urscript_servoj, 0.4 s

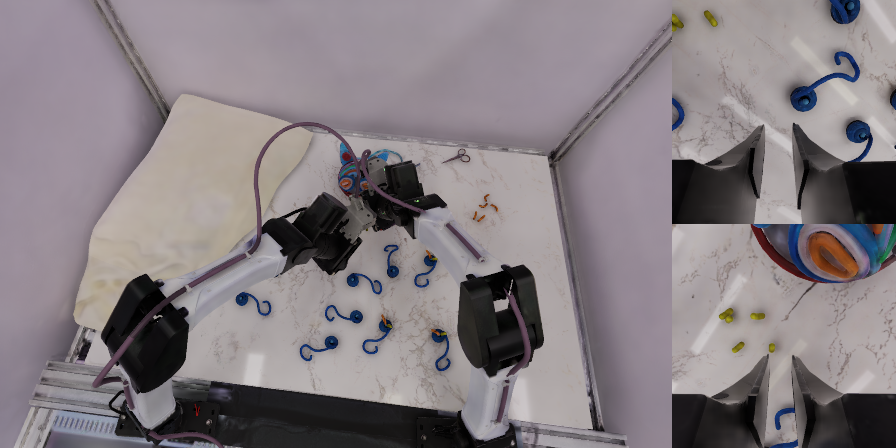R joints 19 122 91 -24 -12 -10, 470 -102 55, 46 40 -79, 58 -81 -8, 18. L joints -41 115 88 -30 12 3, 342 -29 82, 27 -50 -82, -75 -65 15, 22. Camera 54 -30 864, 44 2 -90, 6 -100 1
servoj([0.3289, 2.1213, 1.5832, -0.4204, -0.2082, -0.1775]) # right
rq_move(201) # right
servoj([-0.7080, 2.0013, 1.5312, -0.5217, 0.2009, 0.0517]) # left
rq_move(189) # left

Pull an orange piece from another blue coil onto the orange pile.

servoj([0.2176, 2.0904, 1.6946, -0.7512, -0.3089, -0.3434]) # right
rq_move(197) # right
servoj([-0.9267, 2.0538, 1.5976, -0.3426, -0.1498, 0.0210]) # left
rq_move(190) # left
